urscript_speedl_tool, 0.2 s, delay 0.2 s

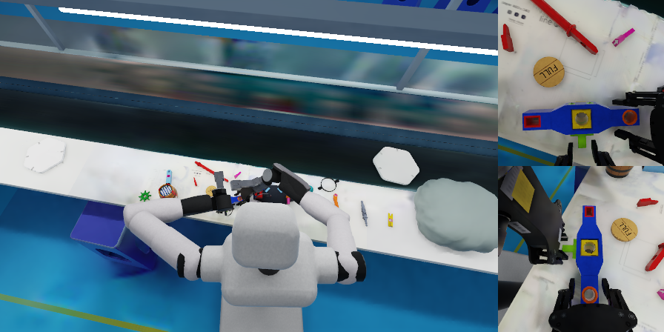R -84 1255 485, -63 77 -13, -19 0 98, 45. L -144 1253 425, -4 99 15, 98 1 18, 31. Camera 1297, -2 88 47, 100 2 0

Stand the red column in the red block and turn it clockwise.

speedl(in_tool([-0.046, -0.050, -0.247, -0.38, 0.15, 0.26]), a=5) # right
rq_move(90) # right
speedl(in_tool([0.090, -0.017, -0.025, 0.37, 0.41, -0.55]), a=5) # left
rq_move(141) # left
